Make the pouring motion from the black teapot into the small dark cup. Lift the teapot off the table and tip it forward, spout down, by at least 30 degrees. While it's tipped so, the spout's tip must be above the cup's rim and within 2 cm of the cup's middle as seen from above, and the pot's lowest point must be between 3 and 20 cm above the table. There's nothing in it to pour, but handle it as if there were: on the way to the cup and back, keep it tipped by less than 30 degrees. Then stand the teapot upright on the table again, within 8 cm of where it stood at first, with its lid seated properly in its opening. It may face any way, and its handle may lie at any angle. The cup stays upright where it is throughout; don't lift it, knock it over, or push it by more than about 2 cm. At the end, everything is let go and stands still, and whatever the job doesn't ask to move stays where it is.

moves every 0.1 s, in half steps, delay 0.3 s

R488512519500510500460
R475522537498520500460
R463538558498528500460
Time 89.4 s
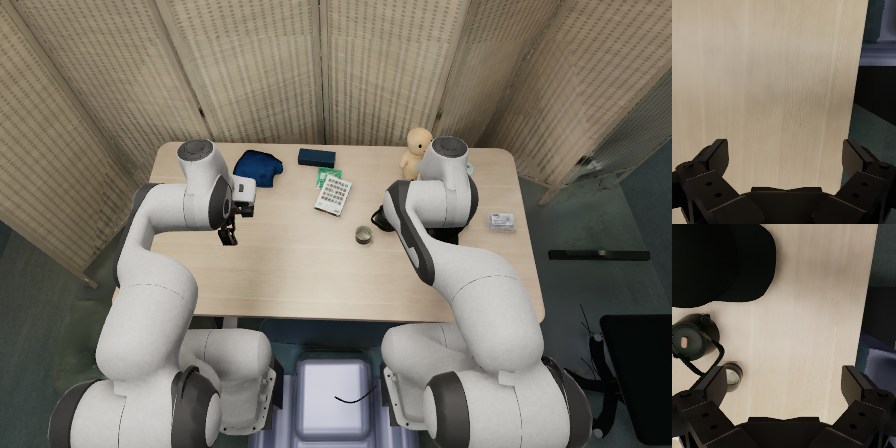C561 R555739377500600498504498400085e558652261 L431737375500600501505501400085e433652257

R453550571496532502460
R448558580494534501460
R462546562494526501468
R462548562494526501478
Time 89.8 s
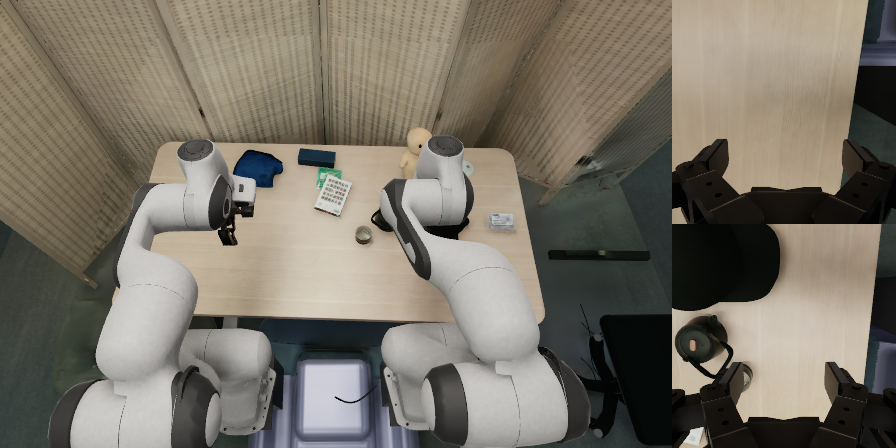C561 R551742382500600499494499400051e557649266 L431737375500600501505501400085e433652257

R462552564496528502488
R457556572496532502500
R465546554496524502500
R465554554496526502500
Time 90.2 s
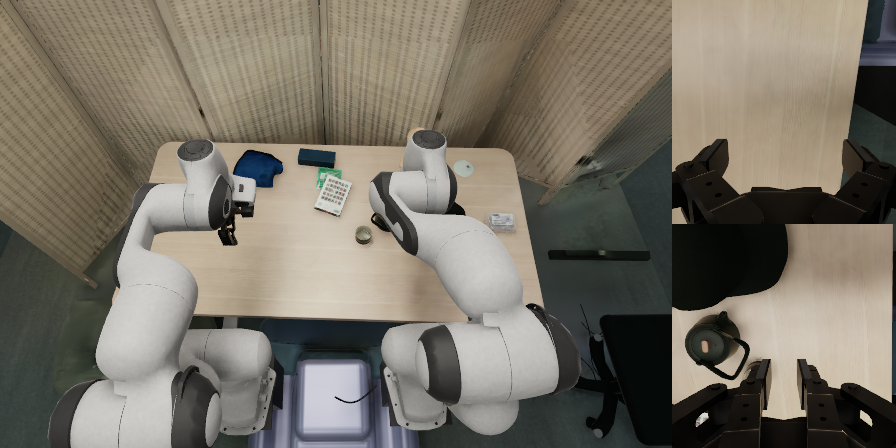C561 R546749391499600498481498402019e555646279 L431737375500600501505501400085e433652257

R465562556496528502500
R461570562498532502500
R468556549498524502500
R469566545496526502500
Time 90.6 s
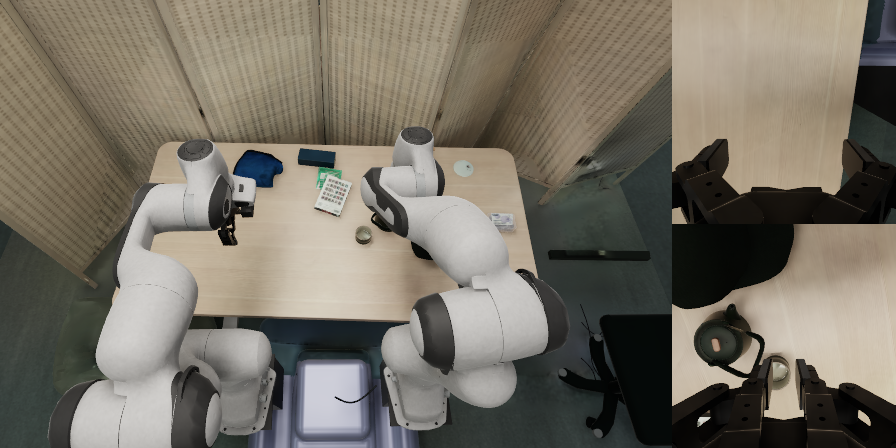C561 R541756398499600497470497405019e554644291 L431737375500600501505501400085e433652257

R473570541496528502500
R473574539498530502500
R476568535498526502500
R481562526498522502500
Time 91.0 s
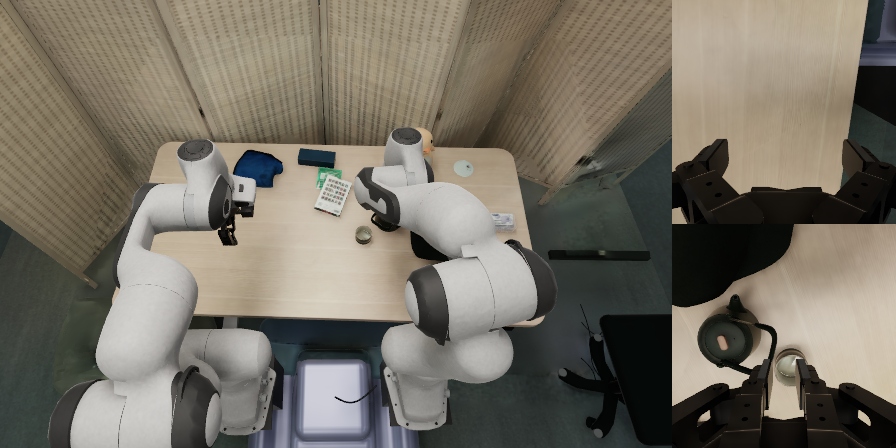C561 R537764404499600497458496409019e553644303 L431737375500600501505501400085e433652257

R486554520498520502500
R490546515498518500500
R493538511498516500500
R493532509498514500500
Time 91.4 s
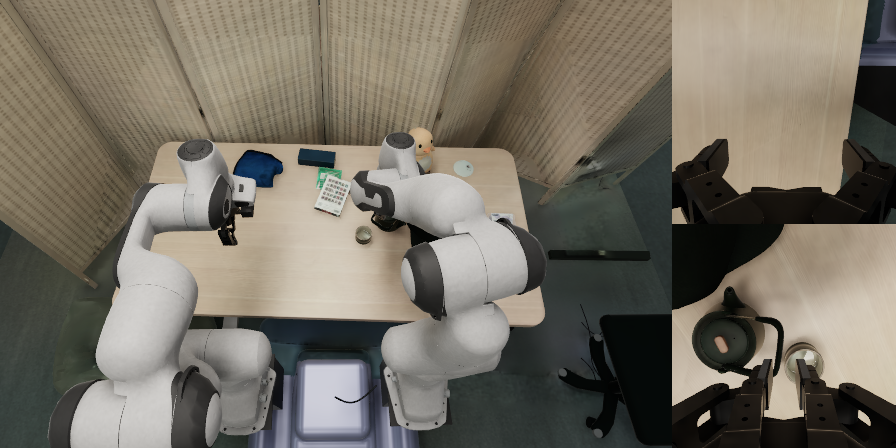C561 R535773407497600496449495414019e553646312 L431737375500600501505501400085e433652257

R493528509500512500500
R493526509500512500500
R493526507500512500500
R493526507500510500500
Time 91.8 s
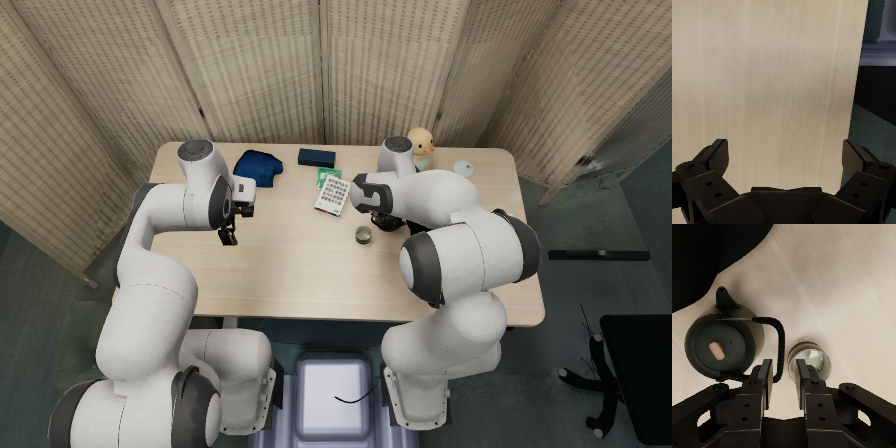C561 R534778408497600495443494418019e553647316 L431737375500600501505501400085e433652257

R495522505500508500500
R495516505
R495512505
R496508504
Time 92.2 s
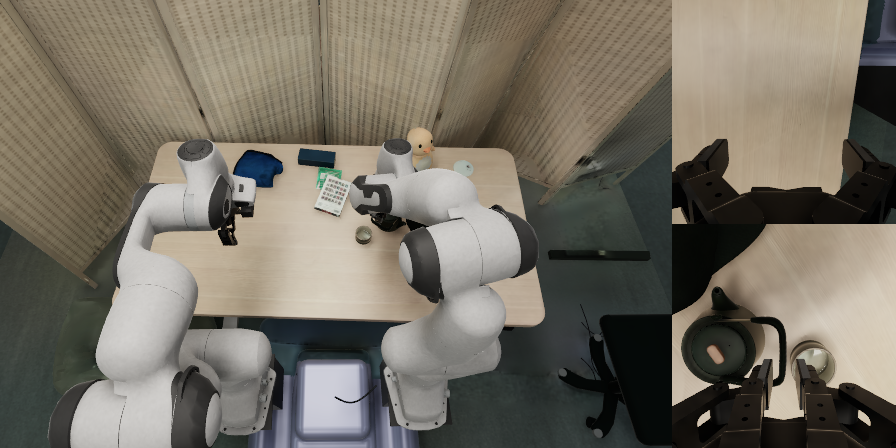C561 R534781409496600495440494420019e552647318 L431737375500600501505501400085e433652257

R496506504
R496506504
R498506504
R500506504
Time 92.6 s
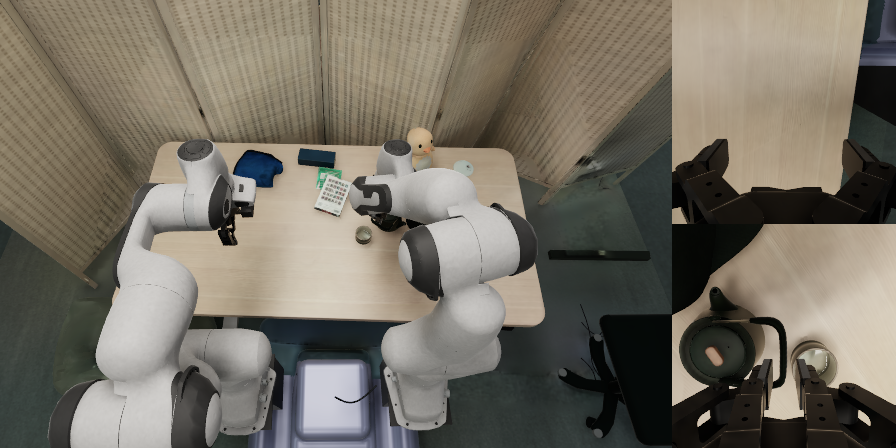C561 R533781409496600495439494421019e552647319 L431737375500600501505501400085e433652257

R502504502
hold
hold
hold
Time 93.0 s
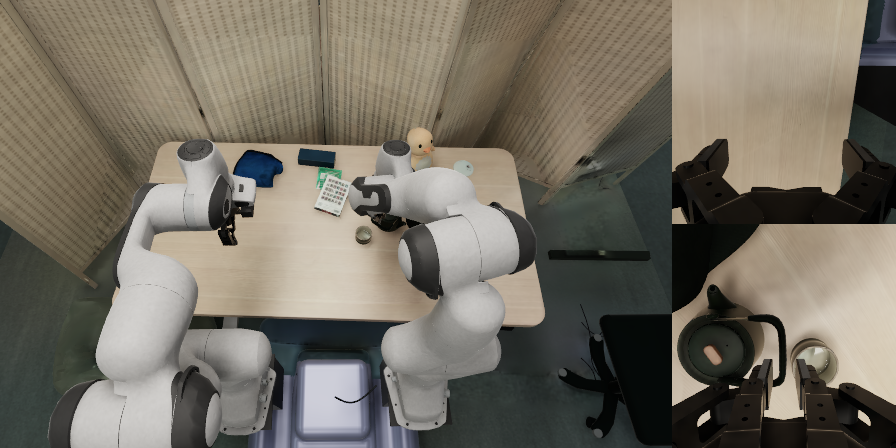C561 R533782409496600495438494421019e552648320 L431737375500600501505501400085e433652257

hold
R500518498
R498538496
R498556496
R499564492
R499562490
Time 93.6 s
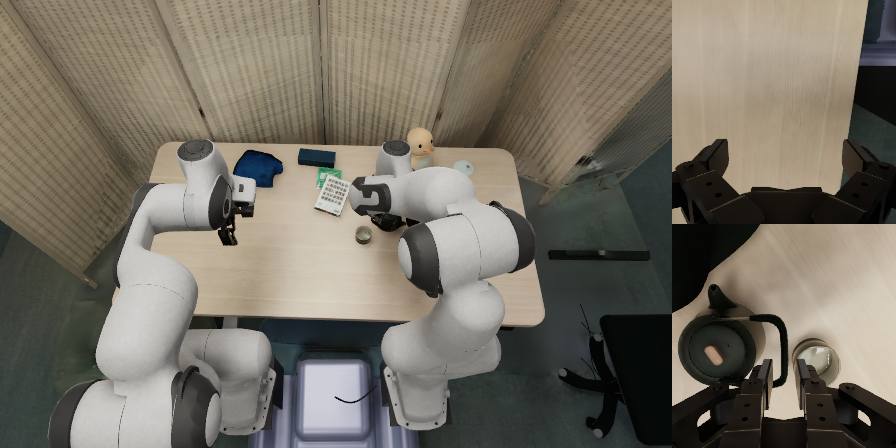C561 R533783410496600496438494421019e552648322 L431737375500600501505501400085e433652257

R499546490
R501536490
R501526492
R501522492
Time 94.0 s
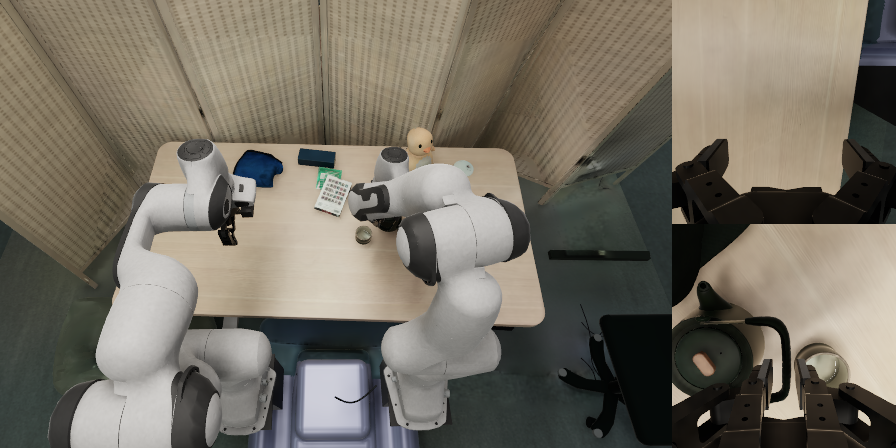C561 R532792410496600495439494421019e552650327 L431737375500600501505501400085e433652257

R501522492
R501522490
R501522490
R503522490
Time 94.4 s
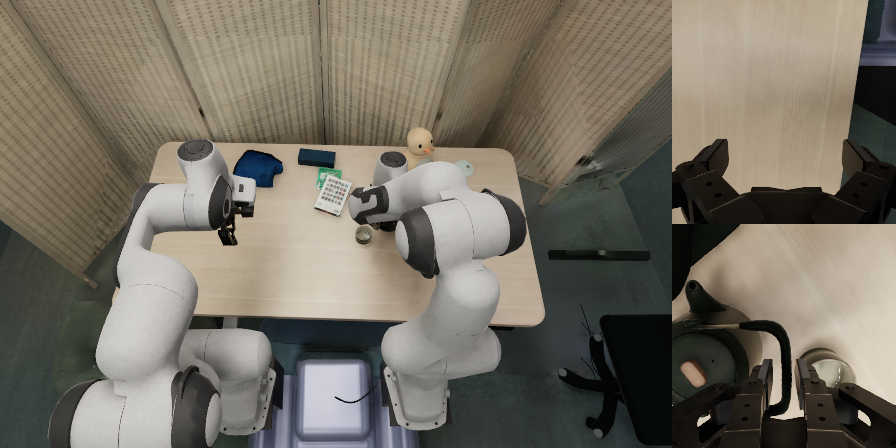C561 R532795410496600495439494421019e552652330 L431737375500600501505501400085e433652257

R503516490
R503510490
R503504492
R503502492
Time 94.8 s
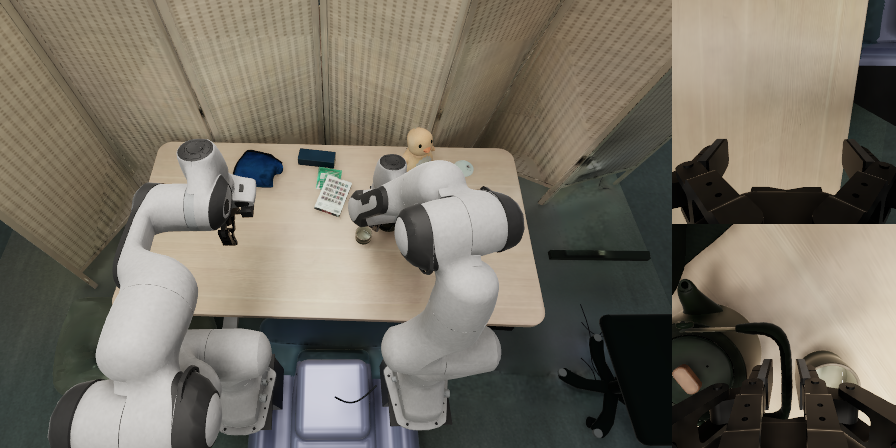C561 R532798410496600495439494421019e552653332 L431737375500600501505501400085e433652257

R503500492
R503500492
R503500494
R504498496
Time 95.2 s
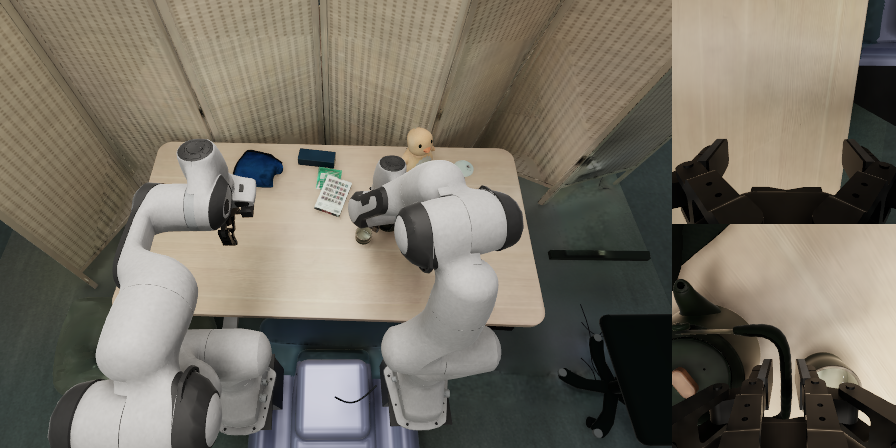C561 R532799409496600495439494421019e552653333 L431737375500600501505501400085e433652257

R502496498
R502494498
R502494498
R500494498
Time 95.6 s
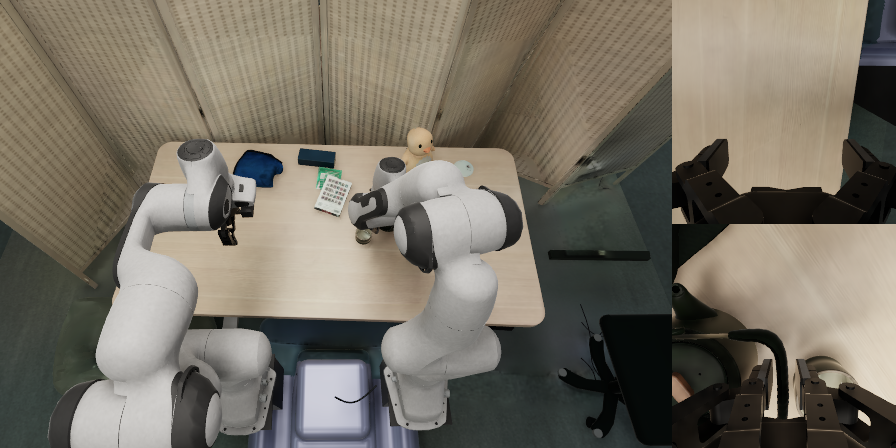C561 R532799409496600495438494421019e552653333 L431737375500600501505501400085e433652257

R500496498
hold
hold
hold
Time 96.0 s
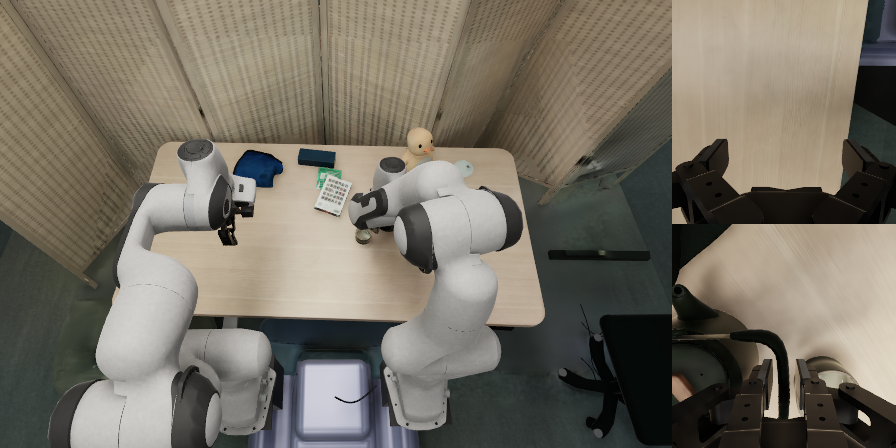C561 R532799409496600496438494421019e552653332 L431737375500600501505501400085e433652257

hold
hold
R500500500498500500481
R500500500498500500481
R500500500498500500485
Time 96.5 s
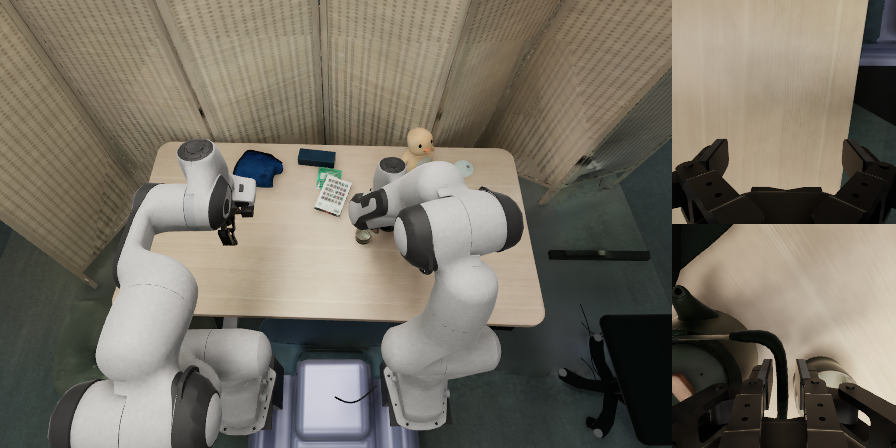C561 R532798408497600496439494421017e552653332 L431737375500600501505501400085e433652257

R500500500498500500494
R500500500498500500495
R500500500498500500495
hold
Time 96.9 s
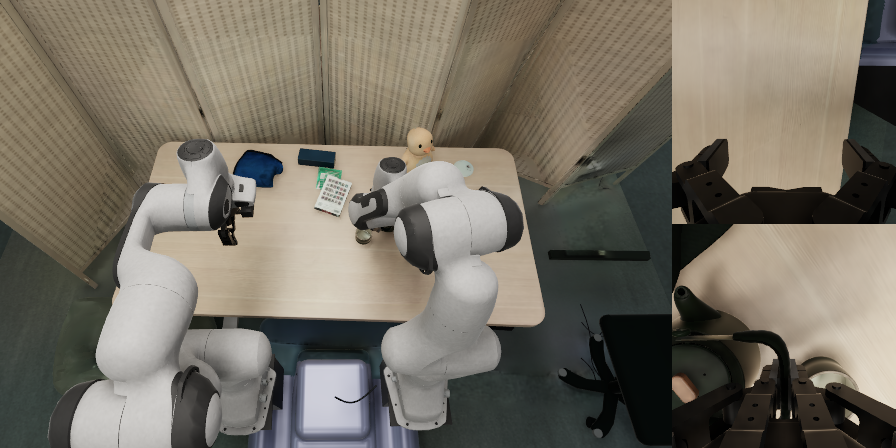C561 R533798408497600496438494421005e552653332 L431737375500600501505501400085e433652257

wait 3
R500494502
R500486504
R500474504
R500460504
R492442503504496500495
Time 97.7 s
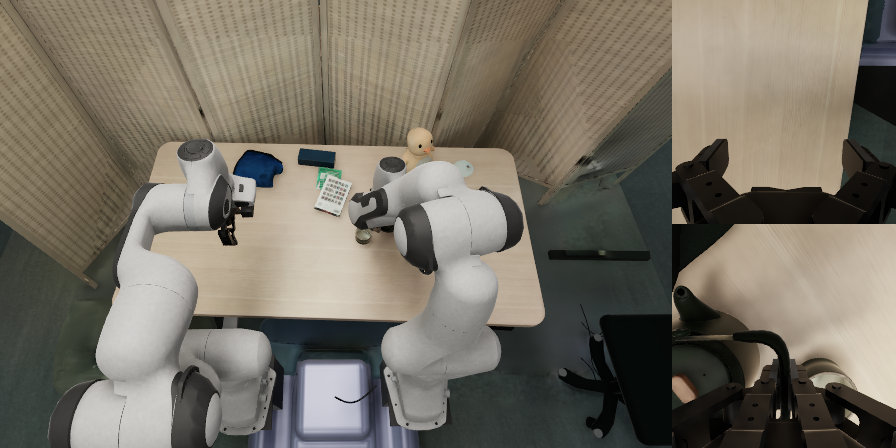C561 R533798408497600494439494421005e552652332 L431737375500600501505501400085e433652257

R482426500506490501495
R461412491506480503495
R442406481506472503495
R423418471509468509495
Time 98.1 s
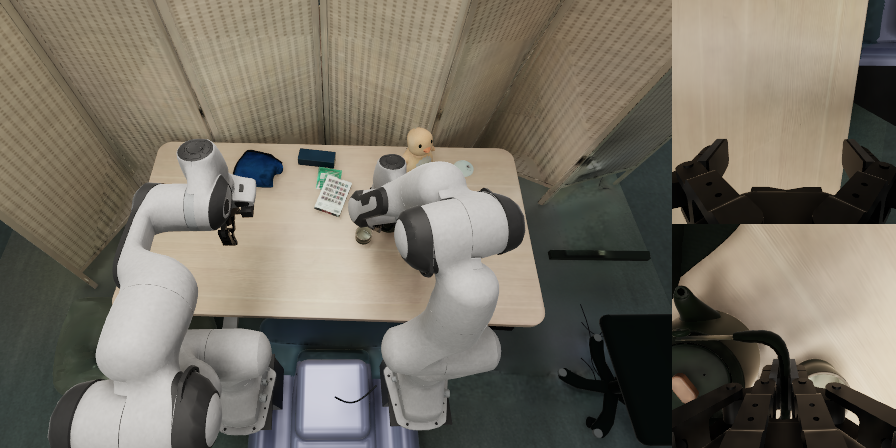C561 R532793407498600493440493421005e552651327 L431737375500600501505501400085e433652257

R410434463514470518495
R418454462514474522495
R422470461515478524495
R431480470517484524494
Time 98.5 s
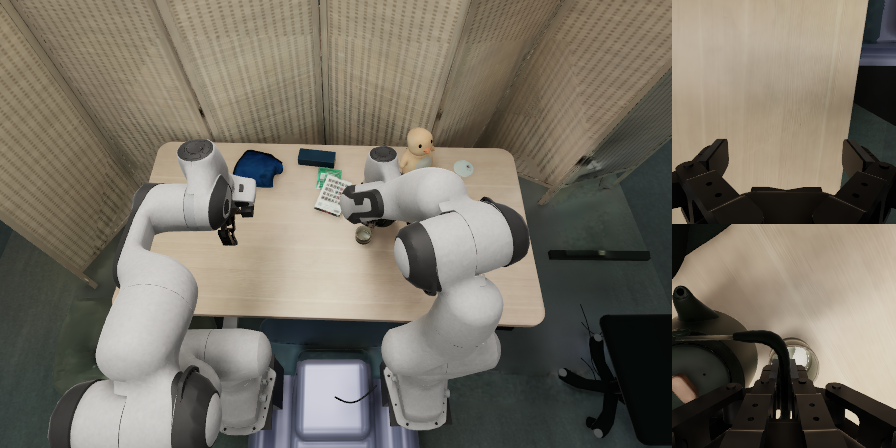C561 R521783404495600494450493414006e550648319 L431737375500600501505501400085e433652257

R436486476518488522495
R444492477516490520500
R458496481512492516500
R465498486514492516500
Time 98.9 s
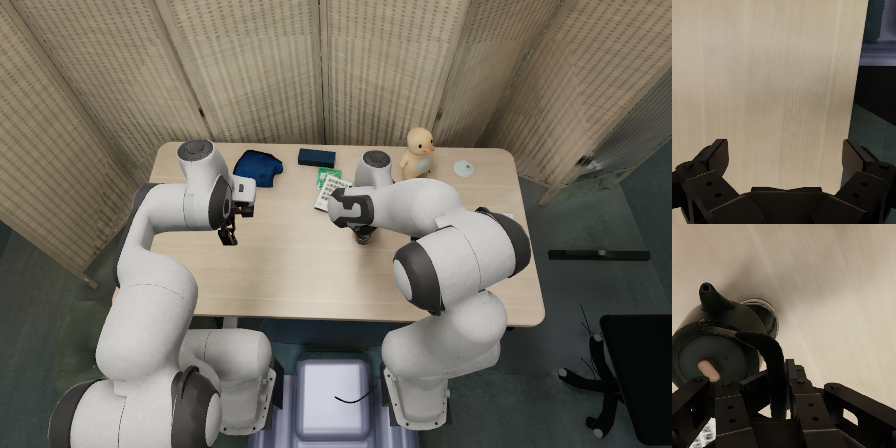C561 R510780399485599498457492410000e549646314 L431737375500600501505501400085e433652257

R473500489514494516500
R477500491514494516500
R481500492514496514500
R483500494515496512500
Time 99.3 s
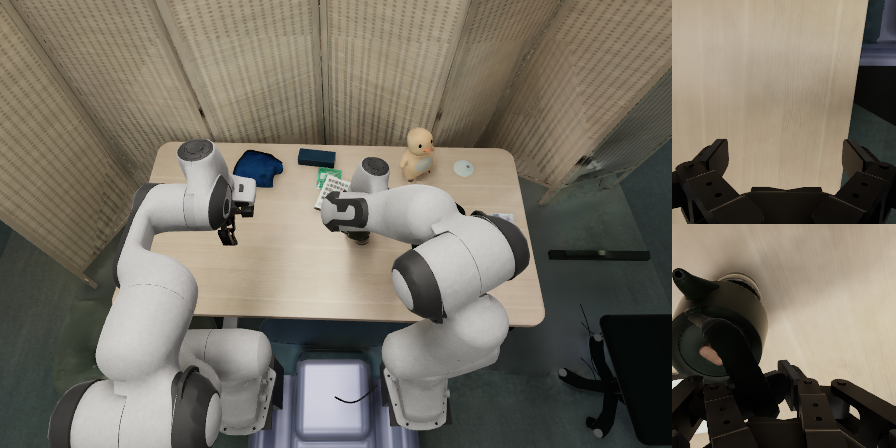C561 R505780397479598500459491409000e548646312 L431737375500600501505501400085e433652257

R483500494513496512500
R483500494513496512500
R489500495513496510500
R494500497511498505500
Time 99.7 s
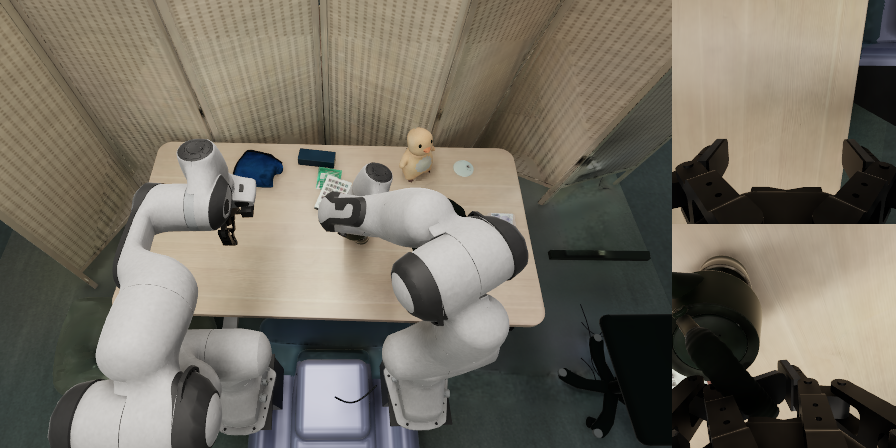C561 R501780396472596502461491408000e548646311 L431737375500600501505501400085e433652257

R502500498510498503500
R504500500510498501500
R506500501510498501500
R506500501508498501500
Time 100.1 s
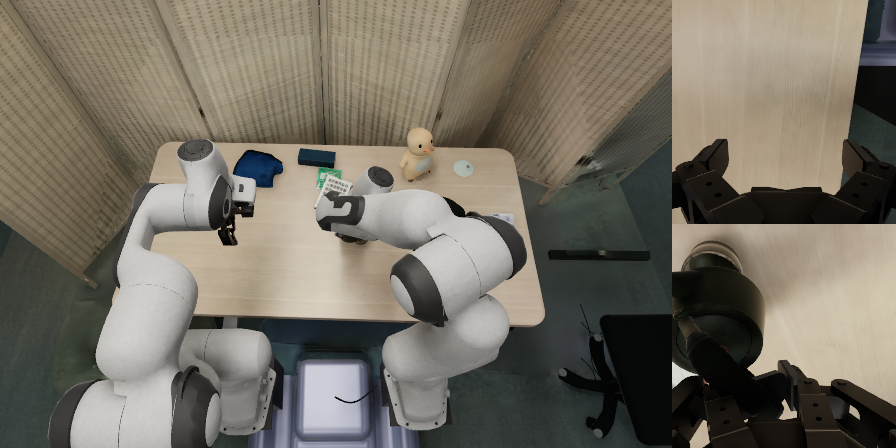C561 R499781395469595503462491408000e547646311 L431737375500600501505501400085e433652257

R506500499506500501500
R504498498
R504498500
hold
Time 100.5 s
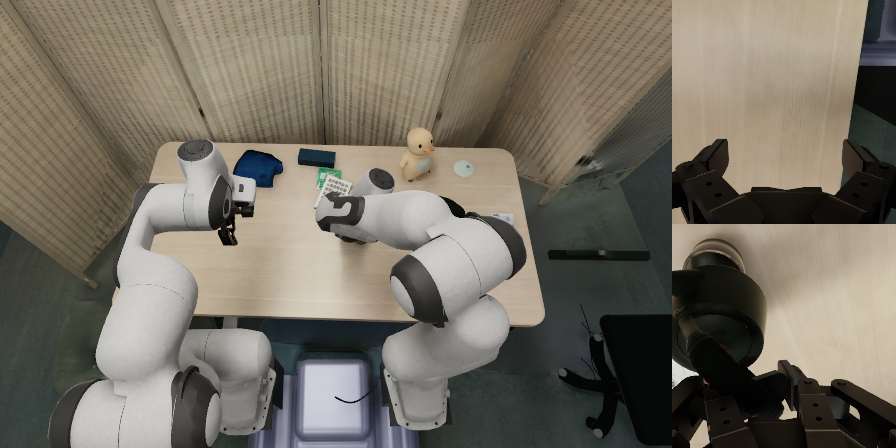C561 R500781396469595506463493407000e547646311 L431737375500600501505501400085e433652257

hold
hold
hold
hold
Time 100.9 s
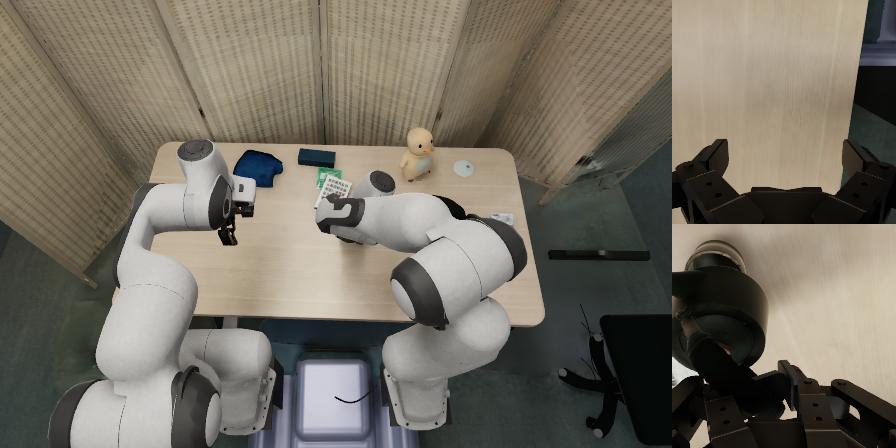C561 R500780395469595507463494407000e547646310 L431737375500600501505501400085e433652257

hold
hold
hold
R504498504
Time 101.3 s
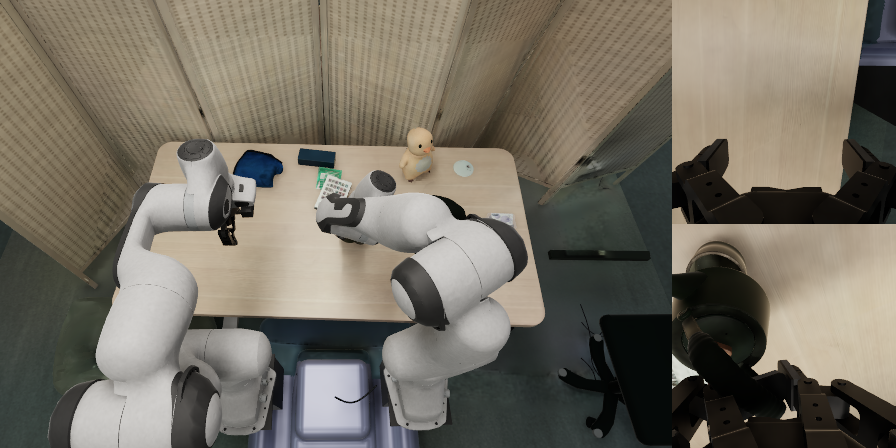C561 R500780396469595507462494408000e548646310 L431737375500600501505501400085e433652257

R509496511
R516494518
R521490523
R525486527
R527482529
R527478529
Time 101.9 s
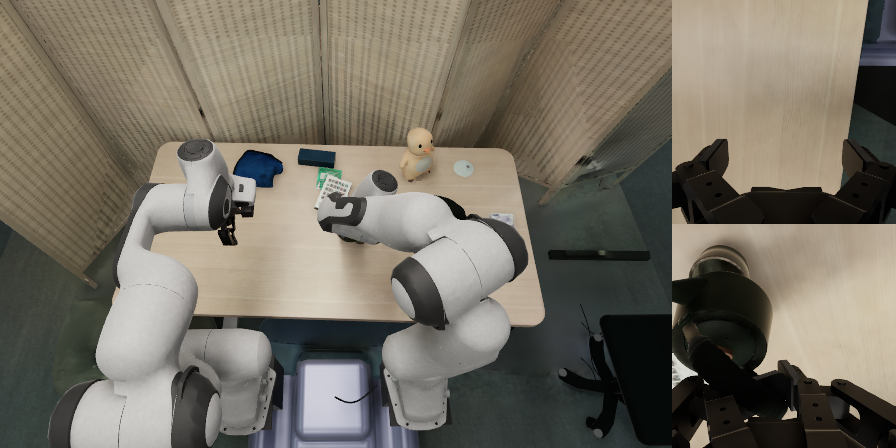C561 R502780397469595508462495408000e548646310 L431737375500600501505501400085e433652257

R527474527
R521468525
R518462522
R512452518
